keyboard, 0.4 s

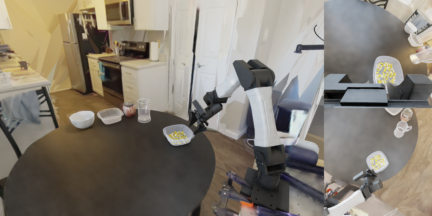R 173 507 841, -75 66 -1, -33 -37 87, 55. Camera 625, 0 41 91, 100 0 0

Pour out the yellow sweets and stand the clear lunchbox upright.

> f7 w3 i1 q1 x1
